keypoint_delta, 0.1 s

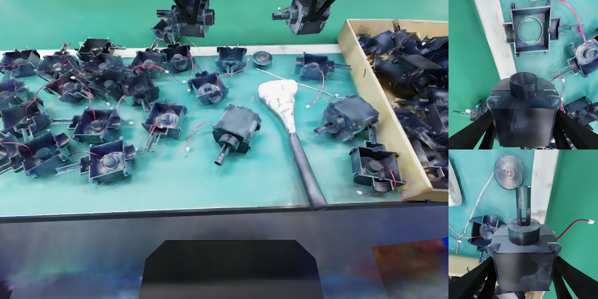R 177 206 462, 0 100 0, -14 0 99, 59. L -60 205 445, -1 100 -1, -13 -1 -99, 59. Base. Camera 316, 0 86 51, 100 0 0

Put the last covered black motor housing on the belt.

R500500500494500541506500459 L500500500506500540495500459 B509495500
